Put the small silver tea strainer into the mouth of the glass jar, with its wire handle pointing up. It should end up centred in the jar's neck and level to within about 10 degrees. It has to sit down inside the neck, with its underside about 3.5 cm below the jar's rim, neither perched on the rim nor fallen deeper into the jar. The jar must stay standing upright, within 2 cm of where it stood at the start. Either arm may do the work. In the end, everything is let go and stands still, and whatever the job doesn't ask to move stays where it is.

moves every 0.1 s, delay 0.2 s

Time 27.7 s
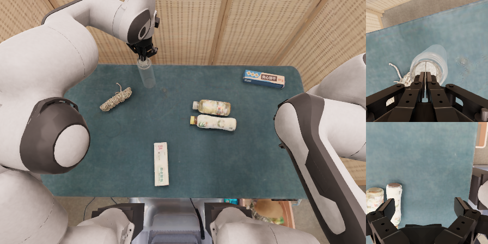C570 R580645296499600498502498400085e557561182 L457670386484599504596517479002e435578273

L501512500495500485497
L503511499496501486497
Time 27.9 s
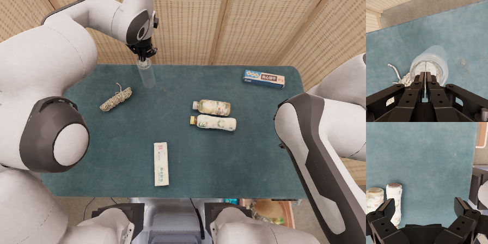C570 R580645296499600498502498400085e557561182 L456671387487599503597513479002e434578273

L504509500497501488497
L506507500498501490497
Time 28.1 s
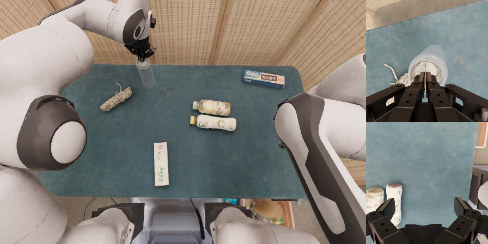C570 R580645296499600498502498400085e557561182 L455672387491600502597510479002e433578274

L507506499498501492497
L508505499498501493497
